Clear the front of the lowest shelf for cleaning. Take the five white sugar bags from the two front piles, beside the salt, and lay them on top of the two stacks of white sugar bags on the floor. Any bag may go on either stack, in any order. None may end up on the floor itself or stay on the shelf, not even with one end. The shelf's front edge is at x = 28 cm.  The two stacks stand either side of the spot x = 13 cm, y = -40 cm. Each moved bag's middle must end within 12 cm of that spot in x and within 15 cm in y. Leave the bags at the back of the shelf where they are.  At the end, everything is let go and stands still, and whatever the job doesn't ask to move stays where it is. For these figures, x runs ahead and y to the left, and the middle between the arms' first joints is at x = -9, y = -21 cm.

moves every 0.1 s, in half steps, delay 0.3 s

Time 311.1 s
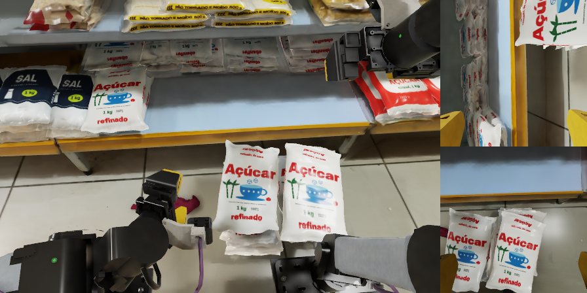C557 R558573338497589546600501505091 L477618304538543582503588452076

L475498536512530505500
L474488544518530504500
L461476561526528504500
L447470576530524505500
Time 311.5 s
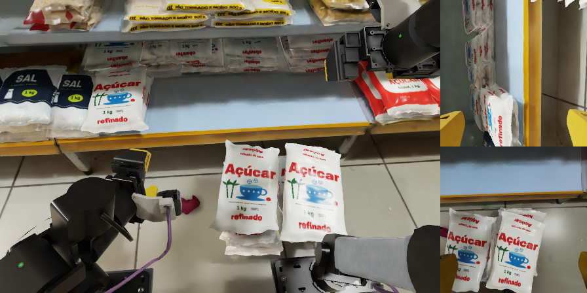C557 R558573338497589546600501505091 L459618315528544585502588453076

L430476586530520507500
L422472593533518509500
L413466599535514509500
L404452606539508511500
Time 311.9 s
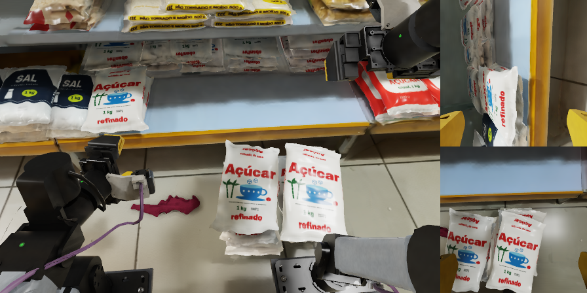C557 R558573338497589546600501505091 L445620324522546586505588452076

L424450606541506514500
L445460600539506515500
L478482586533508513500
L499500578527510508500
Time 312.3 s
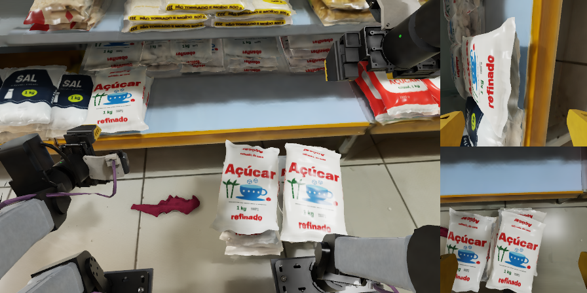C557 R558573337497589546600501505091 L425627339516548586510586450076

L514510564520512506500
L520514552514510503500
L511494535514506503500
L506482523516504503500
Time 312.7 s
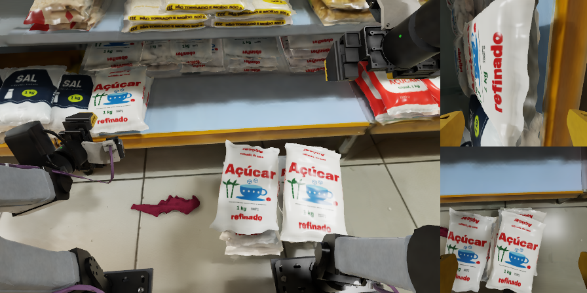C557 R558573337497589546600501505091 L423632349517546587507588453076

L503474512516504501500
L503476510514504501500
L505480507510504501500
L505484507510504501500
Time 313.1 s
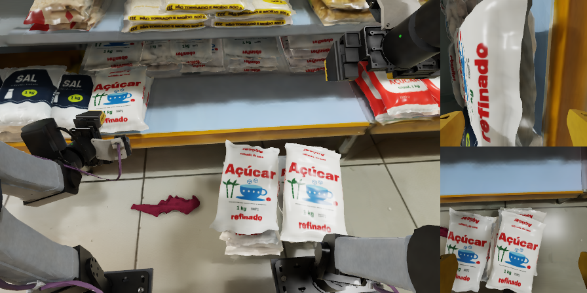C557 R558573337497589546600501505091 L424636354518545587506588453076

L506486505508504501500
L506490503506504499500
L506496499
L506500499
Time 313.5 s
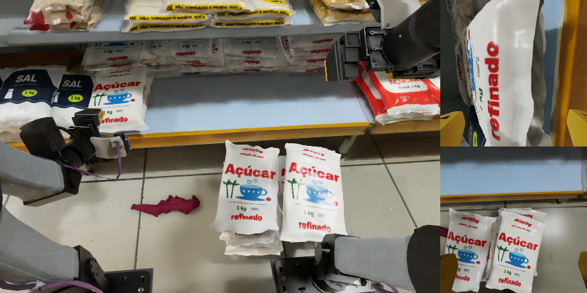C557 R558573337497589546600501505091 L424634355517542589505590456076

L506502497
L504504496
L502504496
L500504496
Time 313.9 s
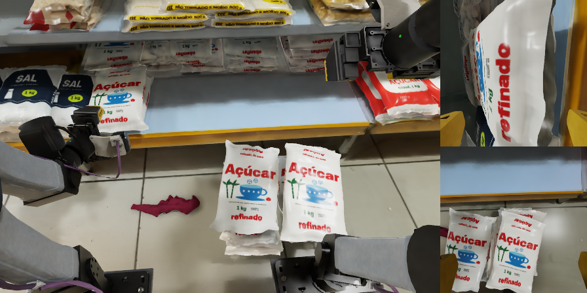C557 R558573337497589546600501505091 L424632355518540590504591459076

L500504496
L500504496
L500504498
L500504498
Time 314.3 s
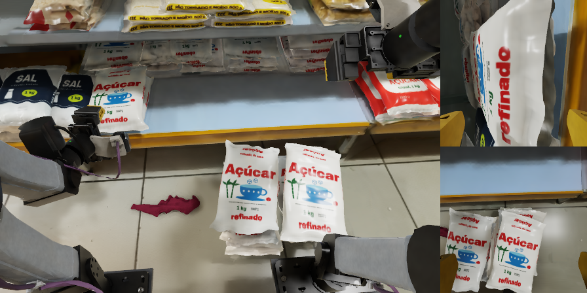C557 R558573337497589546600501505091 L425632355519540590505591459076

L498504498
L498504498
L500504498
L500504498
L500504498
L498504498
L498504498
L499504510498498500482
L500504522498498500482
L500504522500498500460
L496494520502496502460
L493492513502496502460
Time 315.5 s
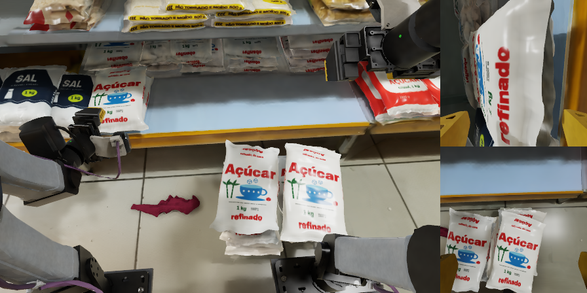C557 R558573337497589546600501505091 L425633355520540589505591458064

L493492509502496502467
L497490488502496502468
L501490464502496502468
L503490440502496502469
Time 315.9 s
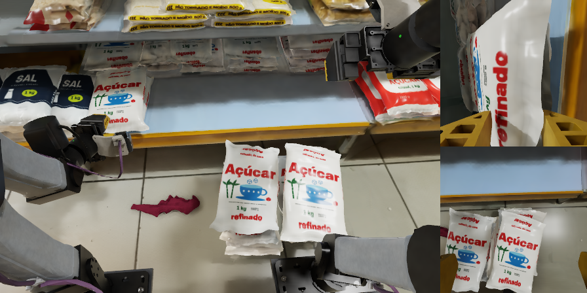C557 R558573337497589546600501505091 L425634356520541589505590457033

L509490424
L505492442
L503490464
L499490492502502500535
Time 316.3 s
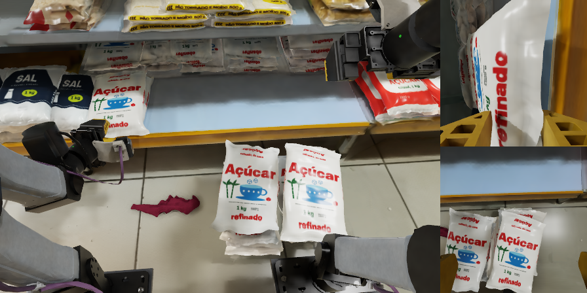C557 R558573337497589546600501505091 L427634351519541589505590457033

L497492506502502500535
L496492518506504501531
L495492530512506501500
L492490547520510502500
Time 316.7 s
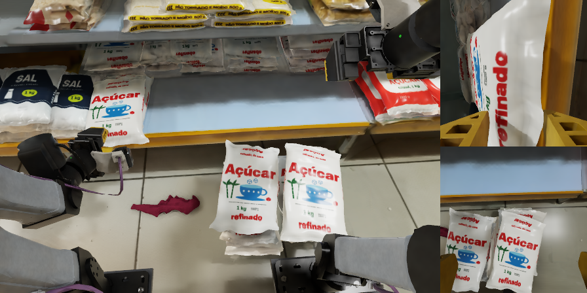C557 R558573337497589546600501505091 L427634345518541589506590457051

L486476563530512503500
L487470559530510503500
L488470547528508502500
L491468531522504504500
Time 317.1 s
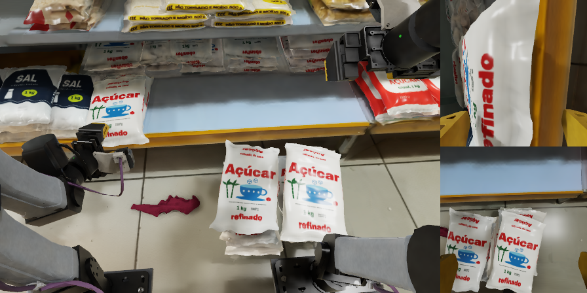C557 R558573337497589546600501505091 L427637348522540589506590457068

L492468523518502504500
L492468517514502503500
L492472517514502503500
L493474515512502503500
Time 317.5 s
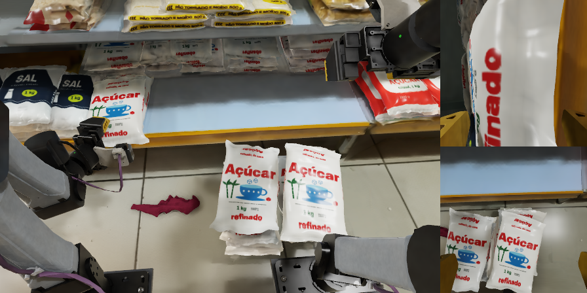C557 R558573337497589546600501505091 L427637353525534591505593464068

L493474515512500505500
L493480513510500503500
L495488508506500503500
L498494504
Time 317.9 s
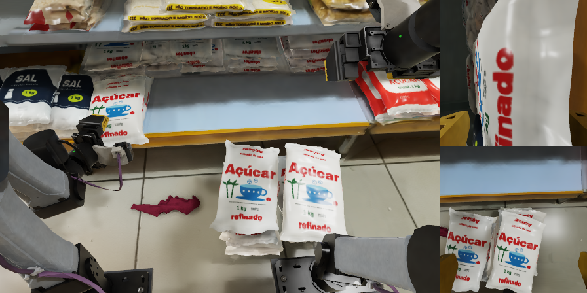C557 R558573337497589546600501505091 L426635354525531592504594467068

hold
hold
hold
L500504498498498500460
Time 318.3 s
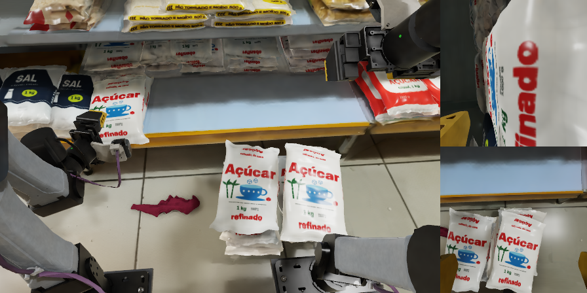C557 R558573337497589546600501505092 L426633355525528593503595470068

L500504496498498500460
L500496498502498500460
L501508494494496497462
L504440496518500506464
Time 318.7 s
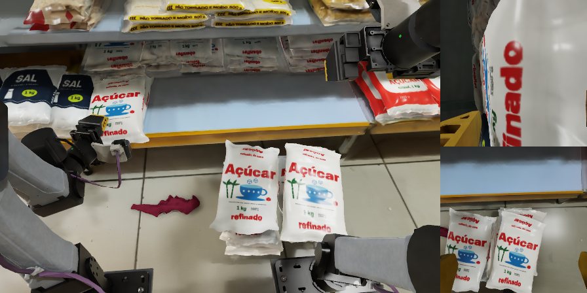C557 R558573337497589546600501505092 L426633355525528593503595470045

L510370497543502514465
L540306479565502520466
L570260462580504521469
L602262455583500515469
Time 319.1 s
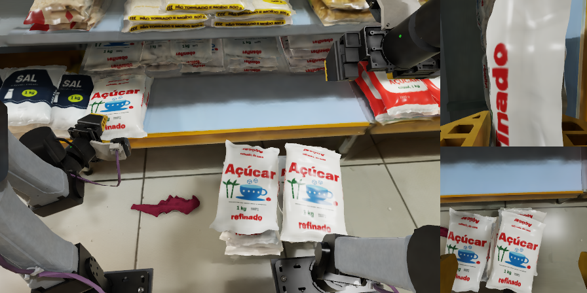C557 R558573337497589546600501505092 L426628356525522594500597477033

L624262457586498508469
L635276448583496493490
L628292439576492479490
L610316435567488464490
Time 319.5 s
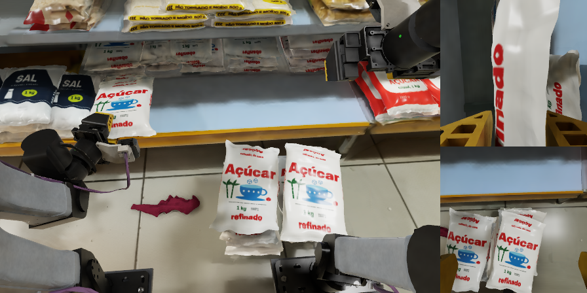C557 R558573337497589546600501505092 L437619349525520595500598480032

L594328436560482453490
L580346437555476447490
L574354438549472440490
L576364434544470436490
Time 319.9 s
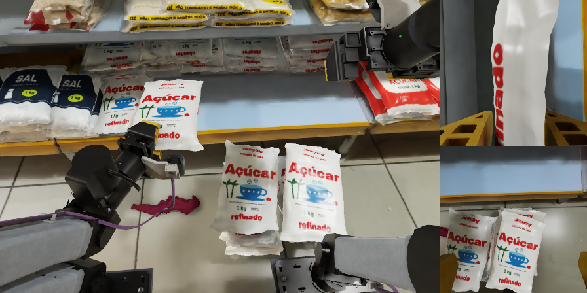C557 R558573337497589546600501505092 L467615336538517591498598482031

L582374435538470429490
L588370437537472425490
L606366439533474419490
L615376448527476416490
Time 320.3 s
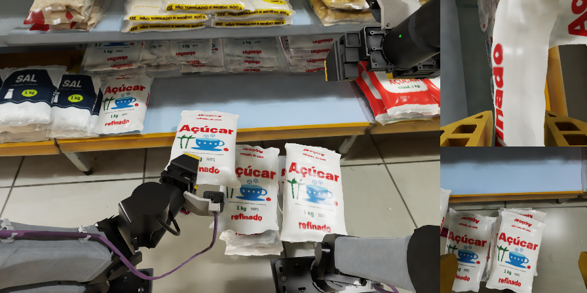C557 R558573337497589546600501505092 L487625320542526587489597477031

L620388456520486411490
L577394489510486413490
L533414515504476426490
L506436523503474448490
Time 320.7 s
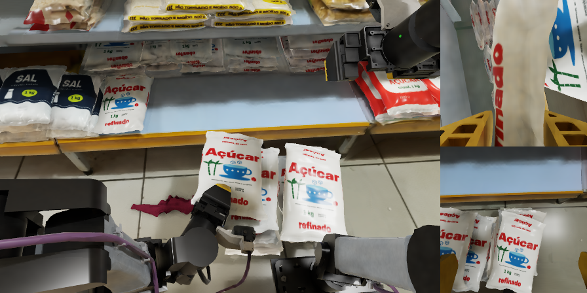C557 R558573337497589546600501505092 L504631306546525585483597482031

L502456518503480464490
L507460517492486471515
L510470519480492480515
L512472523463494485532
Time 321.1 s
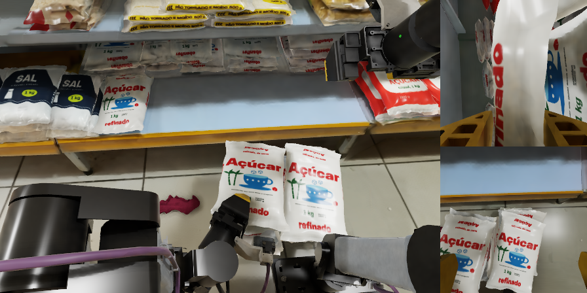C557 R558573337497589546600501505092 L512633304550523583492597478031

L514466525451496486519
L511476513447496489519
L504494500444498497510
L494514479449500504508
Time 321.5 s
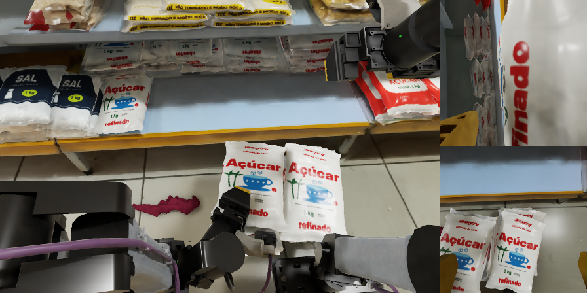C557 R558573337497589546600501505092 L512633305549533581495594466059

L487520465453502506500
L476516450467502505500
L465516439477502510500
L467480439495500508500
